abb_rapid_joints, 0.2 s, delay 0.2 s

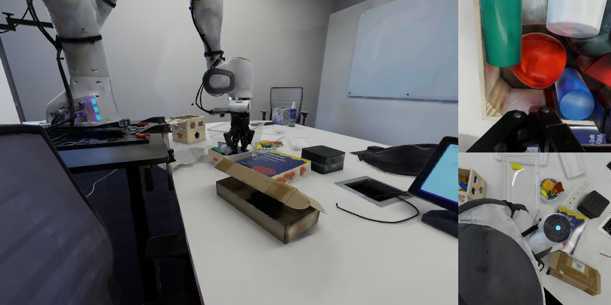R joints -6 44 -4 -130 11 173 55, 474 -107 58, -2 -2 -100, 97 24 -2, 36. Camera 143 -812 315, 36 88 -31, 93 -38 0
MoveAbsJ [-5.7,43.9,-4.5,-129.7,11.1,172.8,55.0], vmax, fine, tool0;
g_MoveTo 36.4;

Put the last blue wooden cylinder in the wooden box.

MoveAbsJ [-7.2,44.5,-2.9,-129.4,11.9,173.5,54.8], vmax, fine, tool0;
g_MoveTo 37.0;
